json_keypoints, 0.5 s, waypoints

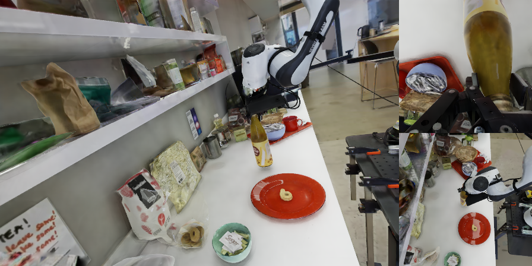R 545 -112 256, 24 -46 -86, 88 48 0, 43. Camera 346 746 537, 48 -83 -29, -87 -40 -31
{"arm": {"points": [515.7, -56.8, 358.8, 517.1, -126.6, 256.2, 572.5, -96.6, 255.9]}}

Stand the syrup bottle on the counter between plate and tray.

{"arm": {"points": [518.9, -57.0, 355.2, 538.6, -117.1, 252.6, 558.6, -106.3, 252.6]}}
